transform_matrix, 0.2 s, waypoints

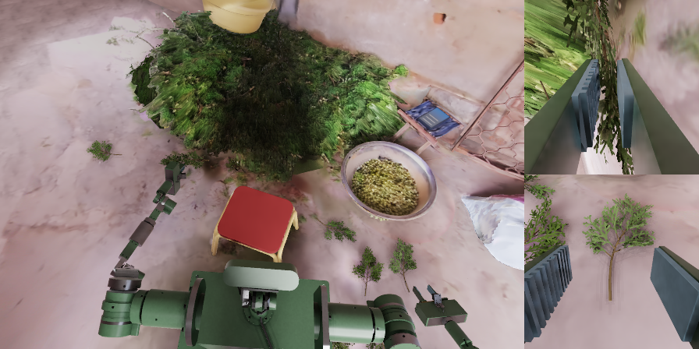R 201 -666 127, 82 14 -56, 17 -99 -1, 55. L 752 453 82, 90 -12 -41, -41 6 -91, 12. Camera -128 -4 1405, 55 2 -84, 7 -100 2
right matrix: 0.549 0.165 0.820 0.201 0.087 -0.986 0.140 -0.666 0.832 -0.005 -0.555 0.127; gripper: 0.055
left matrix: -0.132 -0.407 0.904 0.752 -0.991 0.057 -0.119 0.453 -0.003 -0.912 -0.411 0.082; gripper: 0.012

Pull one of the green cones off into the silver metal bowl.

right matrix: 0.552 0.166 0.817 0.201 0.089 -0.986 0.140 -0.665 0.829 -0.004 -0.559 0.125
left matrix: -0.243 -0.363 0.899 0.746 -0.968 0.149 -0.201 0.439 -0.061 -0.920 -0.388 0.124; gripper: 0.000
